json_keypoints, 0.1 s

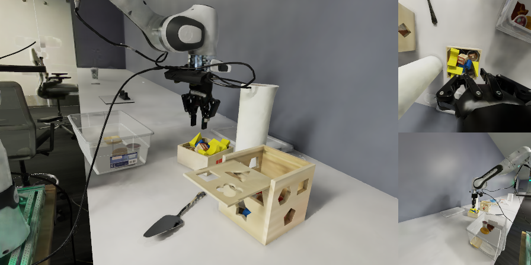R 552 70 130, 0 2 -100, -45 89 2, 40. Camera 209 -628 359, 42 85 -31, 90 -43 5
{"arm": {"points": [552.7, 67.8, 250.5, 566.1, 43.1, 130.0, 538.8, 97.0, 131.0]}}

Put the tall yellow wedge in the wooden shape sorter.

{"arm": {"points": [566.1, 84.5, 238.4, 581.3, 58.7, 118.3, 550.4, 111.5, 118.6]}}
